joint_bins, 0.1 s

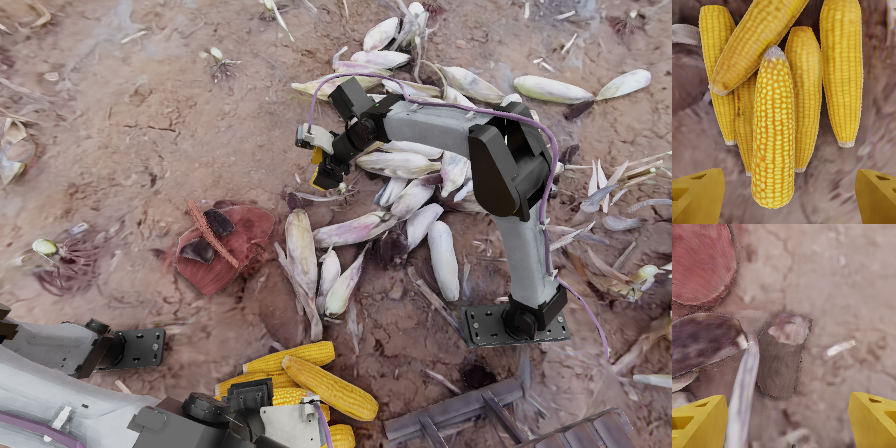R joints 37 132 99 -32 -33 -38, 361 -8 309, -6 65 -76, 99 -7 -14, 59. L joints -115 98 83 -67 -5 -30, -131 84 403, 2 -17 -99, -100 -9 -1, 63. Camera -81 -1 991, 41 -6 -91, -7 -100 4

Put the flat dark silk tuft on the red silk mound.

127 129 129 126 127 124 165 128 128 128 128 128 128 174
